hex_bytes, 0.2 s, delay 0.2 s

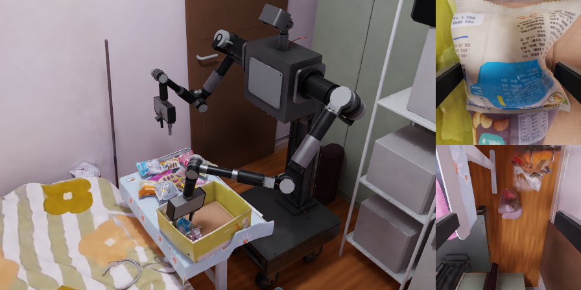R -273 1185 1879, -1 100 -2, -56 1 83, 82. L -148 1253 1261, -18 98 11, 77 7 63, 76. Camera 1316, 0 56 83, 100 0 0

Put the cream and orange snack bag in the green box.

92E6587FF7CA8A48BE0008587F26157F87FD7FD142
